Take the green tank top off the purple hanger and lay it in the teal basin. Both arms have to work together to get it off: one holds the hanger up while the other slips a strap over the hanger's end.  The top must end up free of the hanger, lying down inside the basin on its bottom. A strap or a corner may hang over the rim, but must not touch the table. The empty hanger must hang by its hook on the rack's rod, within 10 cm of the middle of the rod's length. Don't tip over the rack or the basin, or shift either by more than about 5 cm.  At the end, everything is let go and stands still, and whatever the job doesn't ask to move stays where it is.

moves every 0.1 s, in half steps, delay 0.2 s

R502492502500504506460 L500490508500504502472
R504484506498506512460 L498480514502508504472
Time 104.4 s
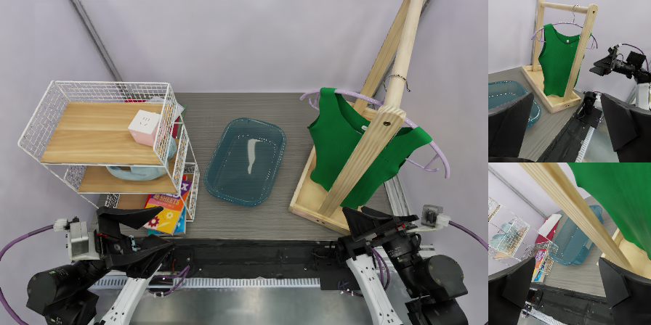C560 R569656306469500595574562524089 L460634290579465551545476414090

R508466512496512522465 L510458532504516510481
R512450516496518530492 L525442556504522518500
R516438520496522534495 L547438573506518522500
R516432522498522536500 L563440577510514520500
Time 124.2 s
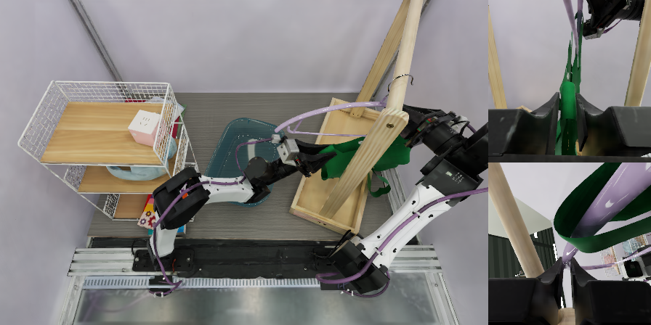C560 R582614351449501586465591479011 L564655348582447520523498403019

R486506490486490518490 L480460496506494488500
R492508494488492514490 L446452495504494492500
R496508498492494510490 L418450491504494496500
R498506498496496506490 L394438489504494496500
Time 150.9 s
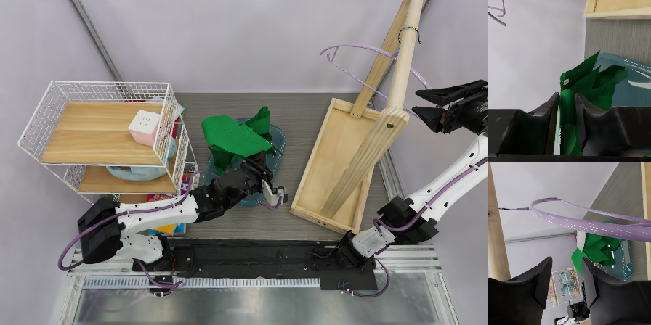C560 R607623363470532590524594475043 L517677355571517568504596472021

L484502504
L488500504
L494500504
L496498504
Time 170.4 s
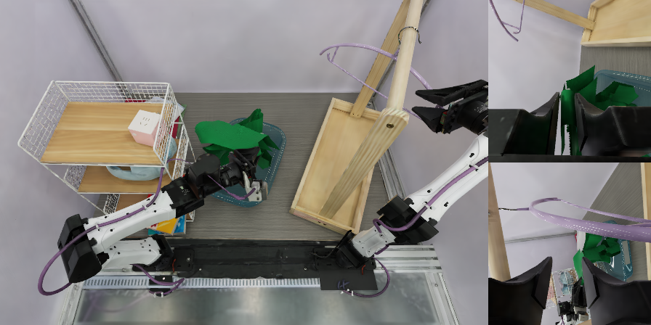C560 R607623363470532590524594475043 L512666351586513549509591461019

L488566498486502512490
L490566496486504512490
L494564496486504514490
L496562496484504514490
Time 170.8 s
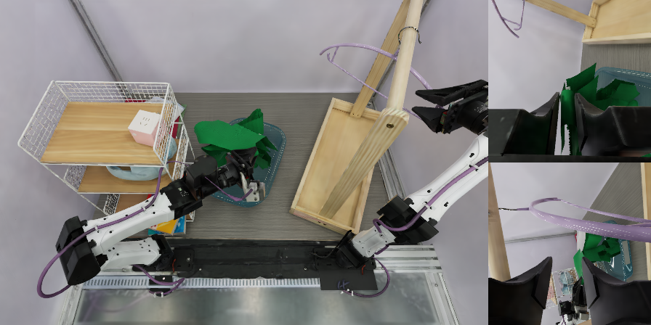C560 R607623363470532590524594475043 L511667352585512551510592462019

L498562496484504514490
L498562496484504514490
L498562496484504514490
L500560494484506514490
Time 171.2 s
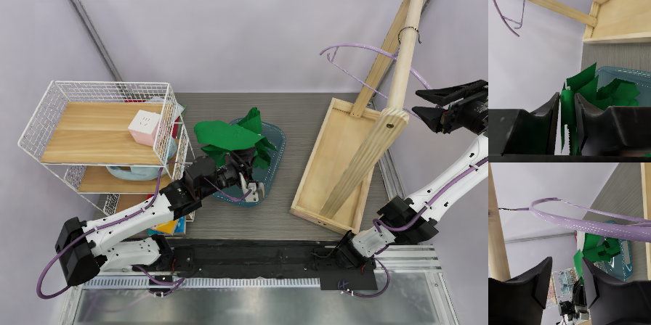C560 R607623363470532590524594475043 L510667352585512551510592462019

L502556492484506512490
L506552488484506512490
L506550486484506510490
L506548488484506510490
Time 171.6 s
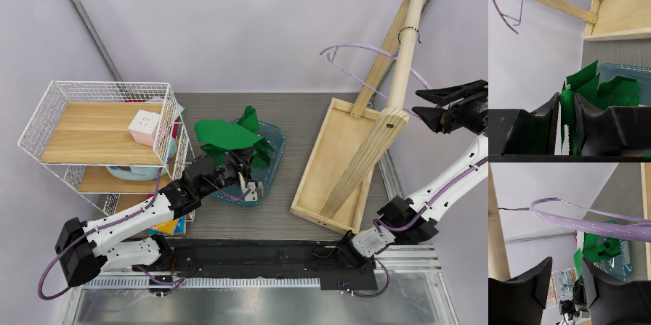C560 R607623363470532590524594475043 L509668353585513552509592462019

L502544490486504510490
L502540490486504508490
L502540490486504508490
L504540490486504508490
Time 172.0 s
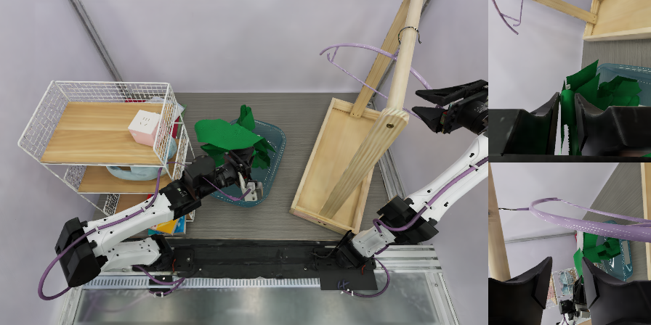C560 R607623363470532590524594475043 L509668353585512551509592463019

L504542490486504510490
L502542490486504508490
L500542492490502512490
L496542496494500514490
L490548506500496520490
L482552512508492524490
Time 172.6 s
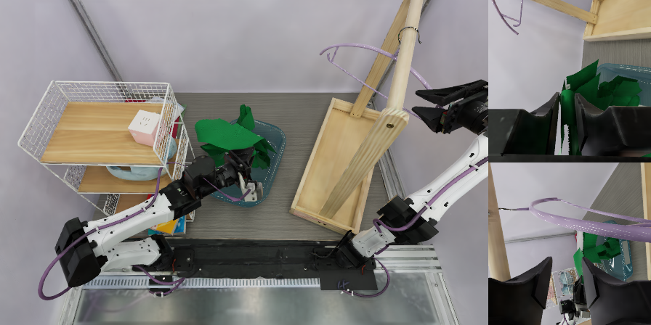C560 R607623363470532590524594475043 L509668353585512551509593463019

L478558516512490526490
L476558518514488524490
L478552518508488522490
L480548516506488520490
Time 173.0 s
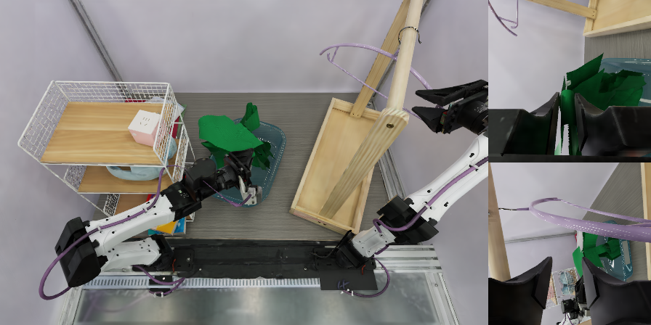C560 R607623363470532590524594475043 L508672354584514553502596471019

L482544514502488518490
L482550514502488518490
L484550512502488518490
L484550512500488518490
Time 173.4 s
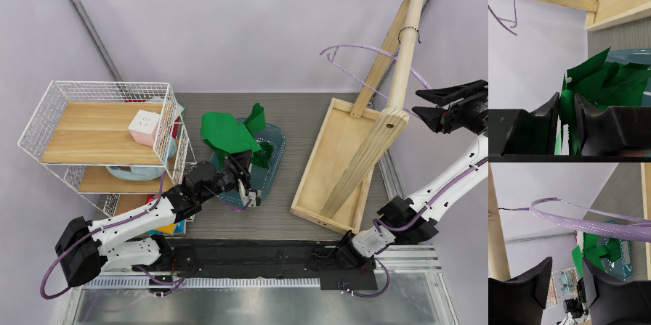C560 R607623363470532590524594475043 L507674355582514555499597477019

L484550512500488518490
L484548512496490516490
L486546510494490516490
L486542508492490514490
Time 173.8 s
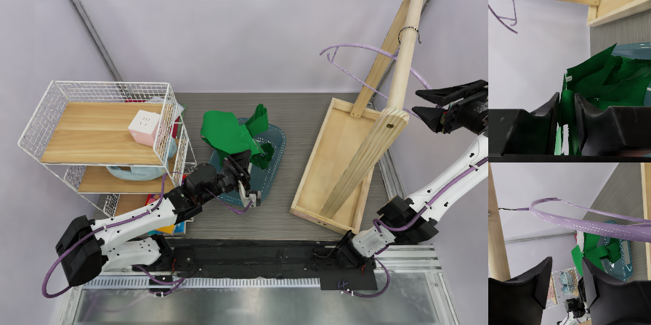C560 R607623363470532590524594475043 L506676356581513557498598481019

L488542508492492514490
L486542508492490514490
L486542508492490514490
L488542506492492514490
L486542508492490514490
L488534508496490514490
L490526506502490514490
L490512506512490514490
L492500504520490514490
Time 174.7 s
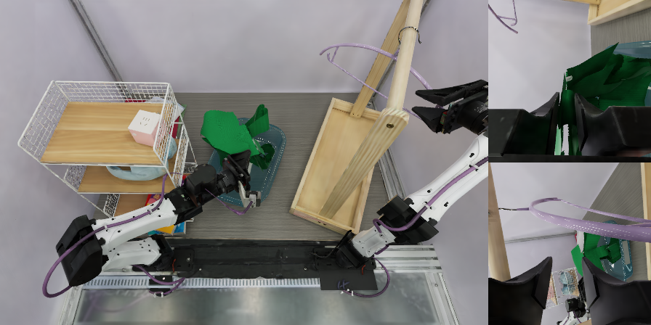C560 R607623363470532590524594475043 L506676356581513557497598481019

L492506506530490518490
L490512512538488519490
L486522518540484519490
L482524520540482517490
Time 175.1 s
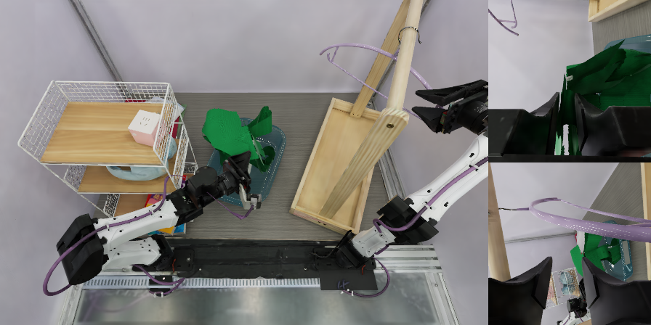C560 R607623363470532590524594475043 L506678356580512559492599491019

L478524522530480516490
L474524524520480514490
L474518520512480512490
L474526520506480514490
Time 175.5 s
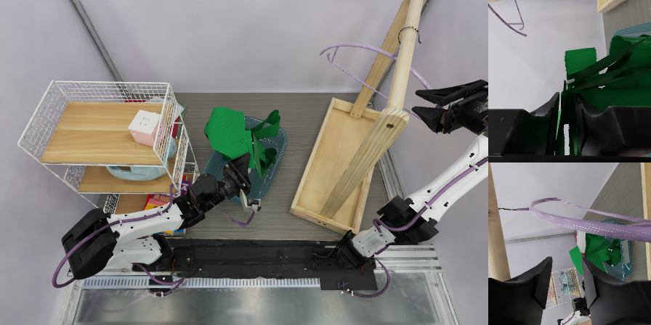C560 R607623363470532590524594475043 L505681357578505563490599504019

L474532520502480514490
L472538522500480516490
L472540522500480516490
L472540522498480516490
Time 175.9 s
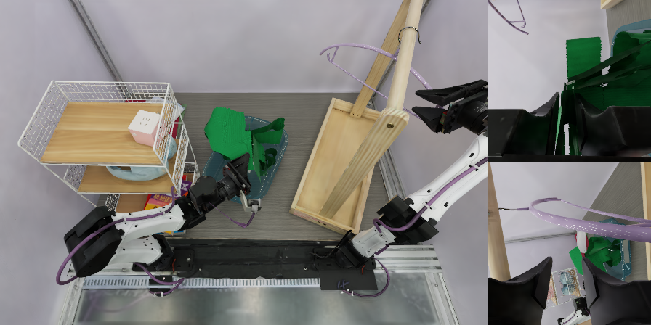C560 R607623363470532590524594475043 L505681357577503563491599506019

L472542522498480516490
L474538522498480516490
L474538520498482516490
L476538520496482516490
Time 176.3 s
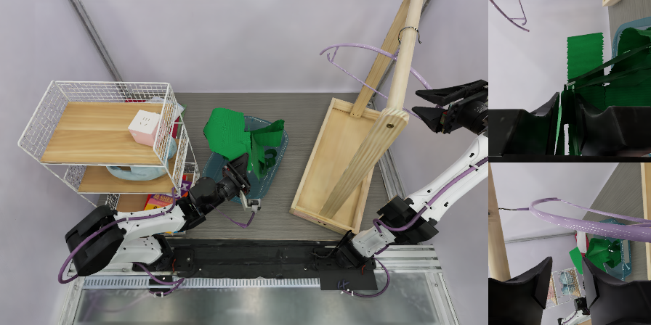C560 R607623363470532590524594475043 L504681357576502565492599507019

L476538518496482516490
L476536518496482516490
L476536518496484518490
L476538516496484518490
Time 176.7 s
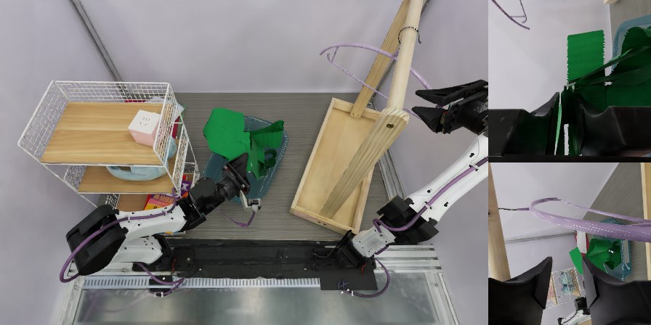C560 R607623363470532590524594475043 L504682358576501565492599508019

L478540518494484518490
L478542518494484518490
L482536516494484516490
L484528514496486514490
L490514512498486508490
L498500508500488502490
L504486506500488498490
L510474504502490492490
L522470504502484490490
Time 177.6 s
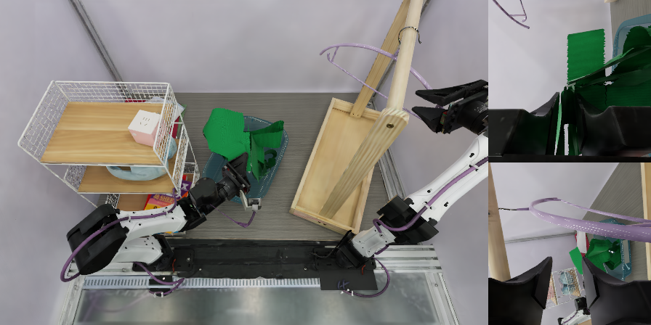C560 R607623363470532590524594475043 L504682358575501566492599508019

L530462508504478488490
L538462513504462490490
L538462521504450490490
L534462528506438490490
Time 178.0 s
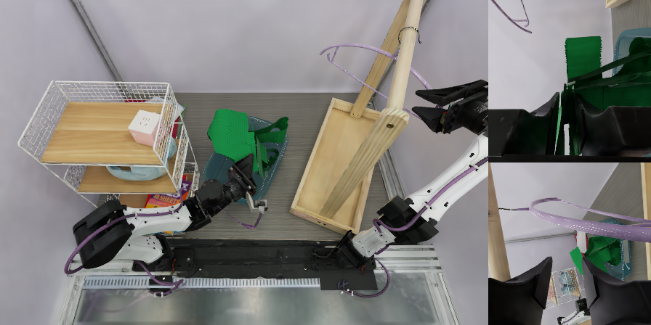C560 R607623363470532590524594475043 L511681356575500566494600507019

L526464532506432490490
L514468536508428488490
L504470536508430490490
L490470532508438490490
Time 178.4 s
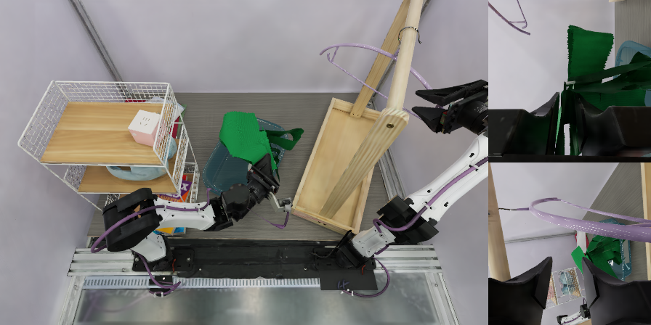C560 R607623363470532590524594475043 L524680357562499578493600506019

L486472526506444492490
L488474518506450492490
L494476512506458494490
L496478508506462494490
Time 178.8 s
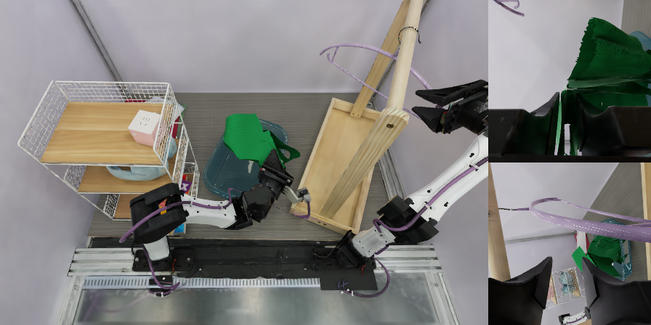C560 R607623363470532590524594475043 L526680361544497590493600507019

L494478506504466494490
L490478504504470496490
L492480502504472496490
L494480502504472496490
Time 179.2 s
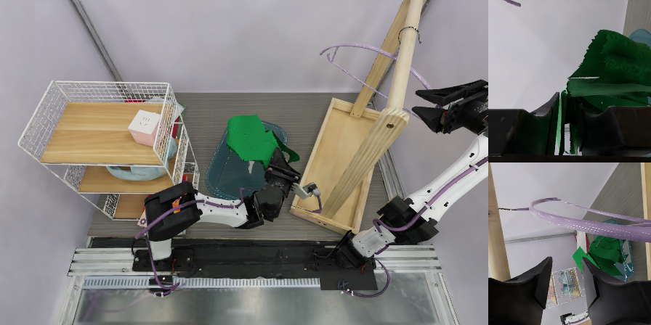C560 R607623363470532590524594475043 L529680363535496594494600507019

L494480502504472496490
L490482500504476496490
L484482498504480496490
L482480496502482496490
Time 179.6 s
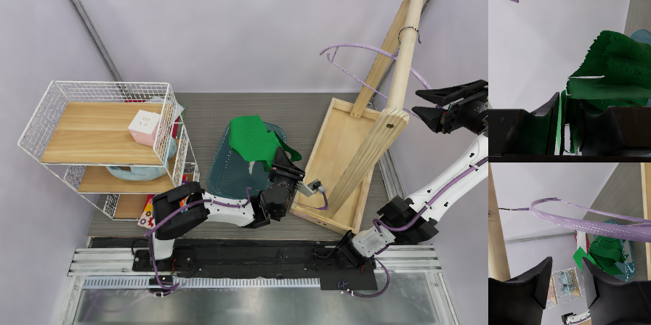C560 R607623363470532590524594475043 L531680364531495595493599507019

L482480498502482496490
L482480498502482496490
L484480498502484496490
L484482498502488494490
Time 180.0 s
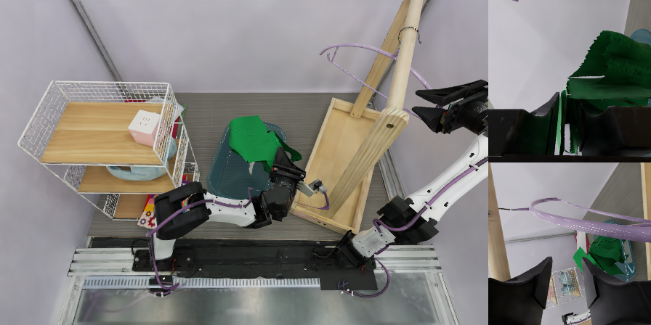C560 R607623363470532590524594475043 L531680363528495596492599507019

L488482498502492494490
L490482500502494494490
L494482500504498494490
L498484500504500494490
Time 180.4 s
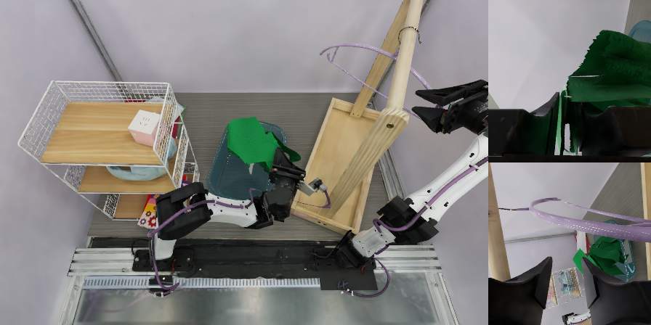C560 R607623363470532590524594475043 L529680363523495597491599507019

L502484500504502494490
L502484500502502492490
L502486500502502494490
L502490500502502494490
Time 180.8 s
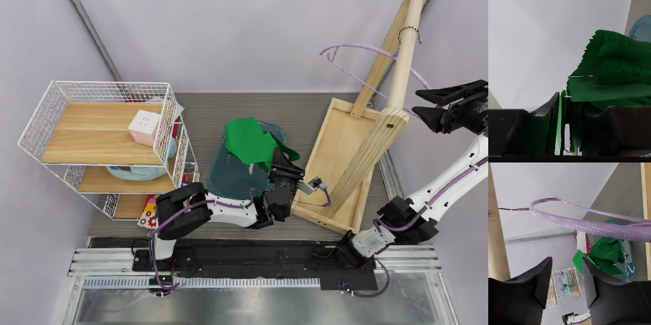C560 R607623363470532590524594475043 L528679363521495598492599507019

L502492500
L502494500
L502496500
L504498500
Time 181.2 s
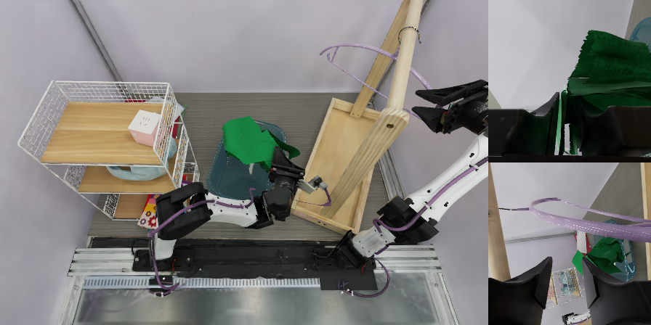C560 R607623363470532590524594475043 L528678363521493597494600508019

hold
hold
hold
hold
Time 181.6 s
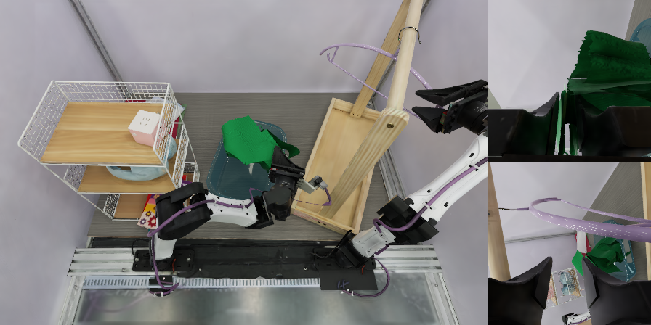C560 R607623363470532590524594475043 L528678363521493597495600508019

hold
hold
hold
hold
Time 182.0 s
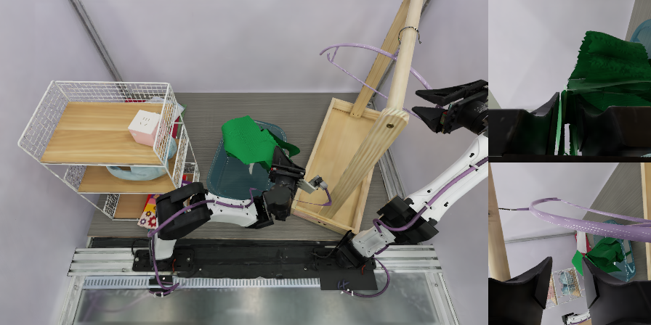C560 R607623363470532590524594475043 L528678363522493597495600508019

L504498506498502506490
L508496510498504510490
L518492524496508520490
L524488536494510530490
L531484546493512538490
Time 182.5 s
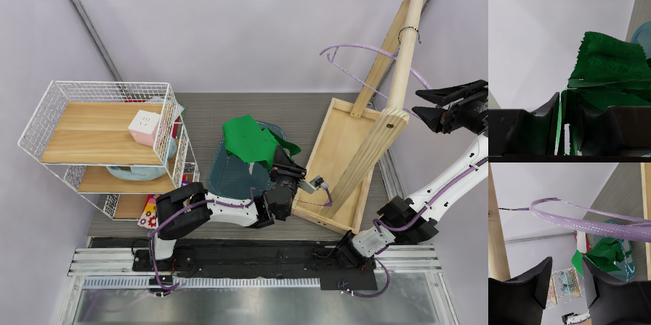C560 R607623363470532590524594475043 L530678363525494597492599508019

L531484556493512544490
L531486558491514546490
L531490556491516550490
L533494554491516552490
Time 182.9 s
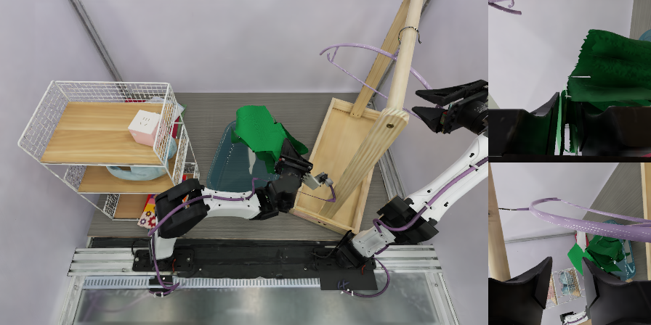C560 R607623363470532590524594475043 L536674370531501595478597507019

L533500552491516554490
L527510550491514550490
L523524548491512548490
L501548540494504536490
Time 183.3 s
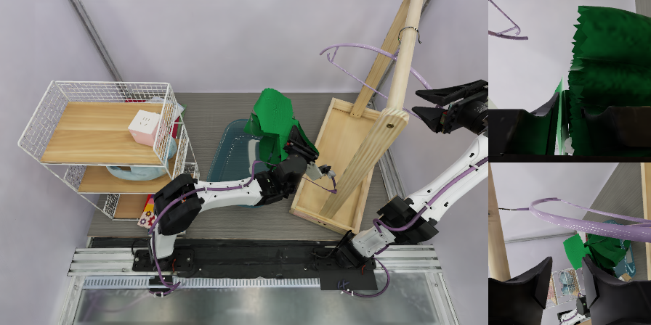C560 R607623363470532590524594475043 L542668377539509592461592507019

L480560532498498524490
L460564525502494510490
L446568521506490498490
L440558519508488490490
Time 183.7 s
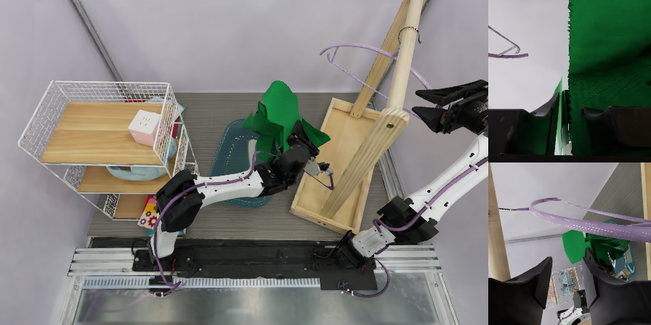C560 R607623363470532590524594475043 L543673381541516590450586507019

L434544519512484482490
L432536519512484480490
L428546521508482486490
L432548521504482492490
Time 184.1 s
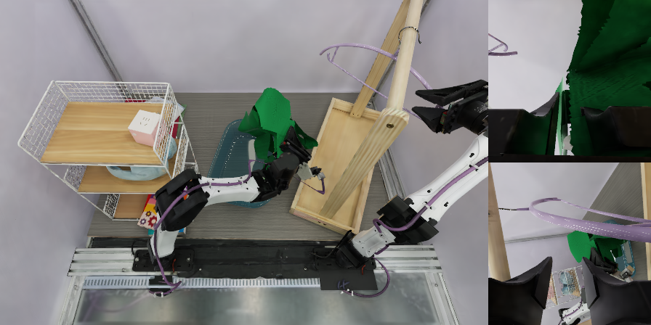C560 R607623363470532590524594475043 L538679381541508591457590512019

L442534519506482490490
L452526513506484488490
L454528511506486490490
L454532513504486494490
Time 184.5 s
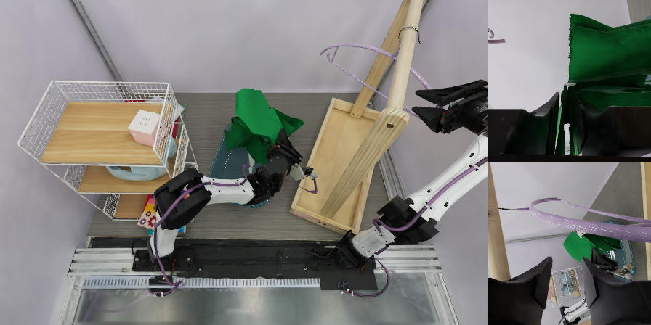C560 R607623363470532590524594475043 L533683383538504592461591512019

L454534515504484496490
L460528513502486498490
L460530511502486498490
L458530511500486498490
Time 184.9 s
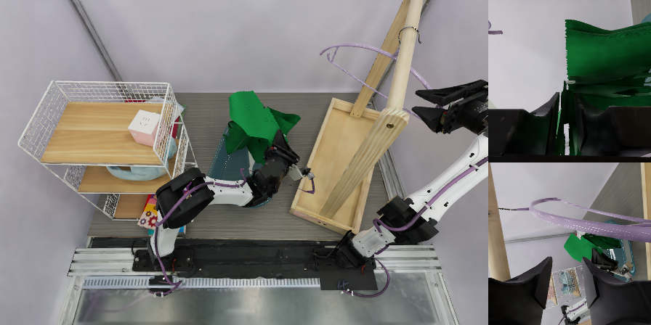C560 R607623363470532590524594475043 L530685384537501593464592514019

L460528511500486498490
L464528510500486500490
L466526510498488502490
L468526508498488502490
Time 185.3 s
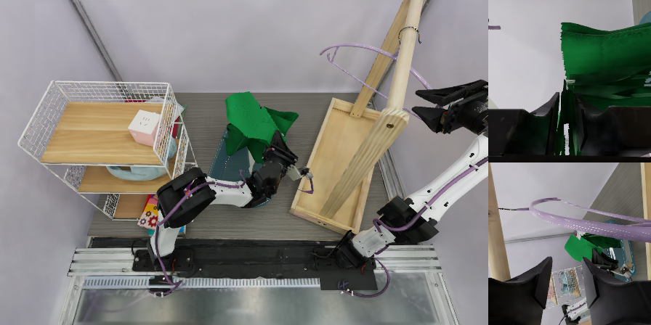C560 R607623363470532590524594475043 L529685384536499593466593514019

L470526508498488502490
L470526508498488502490
L474522508498490502490
L482516506498492502490
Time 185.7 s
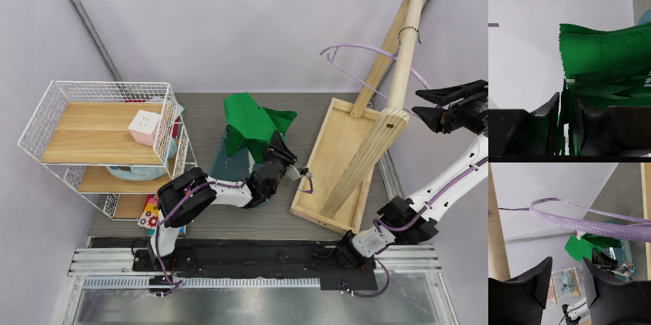C560 R607623363470532590524594475043 L528687384534499594466593514019

L492506502
hold
hold
L504498498
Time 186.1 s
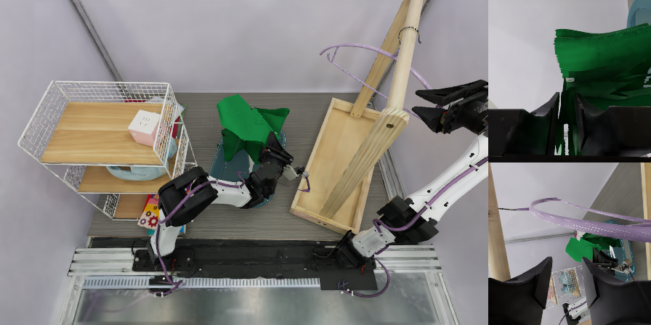C560 R607623363470532590524594475043 L525689385530500595464593511019

L504498498
L504498498
L504500498
L504500498
L508500494496506500490
L512502490492508498490
L522508476480516498490
L532510464468524496490
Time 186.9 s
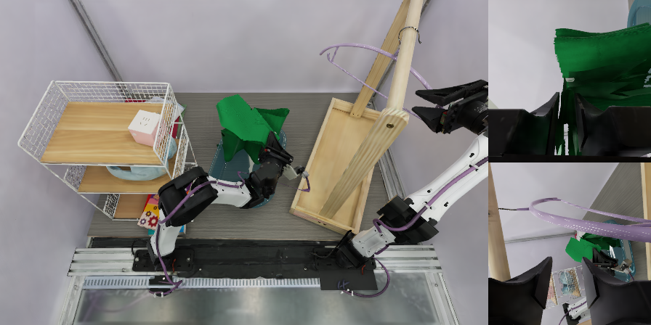C560 R607623363470532590524594475043 L525689385530500595464593511019

L543504449460534495490
L551496439456538493490
L553498437454540491490
L555508437452540493490
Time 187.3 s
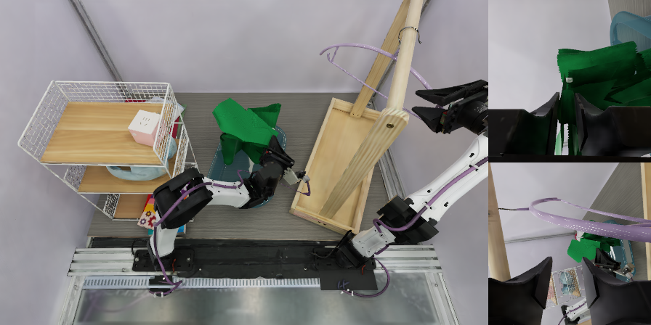C560 R607623363470532590524594475043 L528692381540514591465594501019

L557510437450540493490
L555506433448540493490
L551506431448540493490
L551502429448540493490
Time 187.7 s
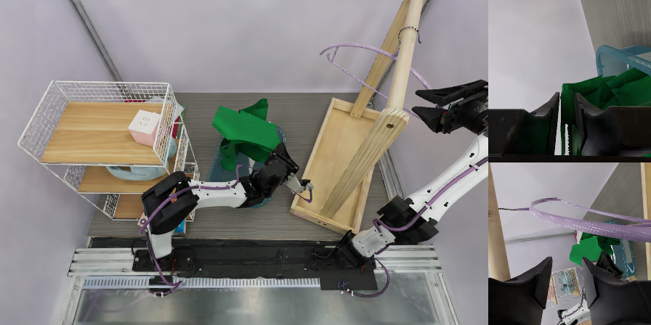C560 R607623363470532590524594475043 L535695374554531578466593487019

L551498427448540493490
L551496425450540491490
L545496421460532491490
L539496421472522490490
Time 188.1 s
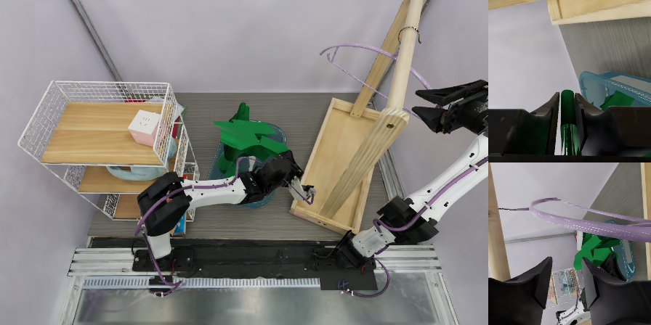C560 R607623363470532590524594475043 L542698367566545560465589471019

L529496422492504490490
L521492428506492488490
L509492446512486490490
L498494466516480490490
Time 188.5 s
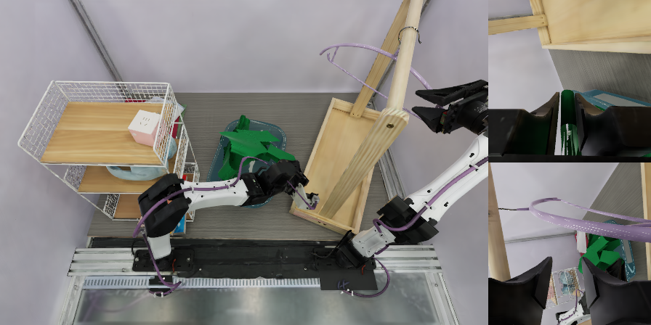C560 R607623363470532590524594475043 L548701356571549550464587466019

L494486486518476488490
L494488490518476490490
L498494486516480492490
L498500486514482494490
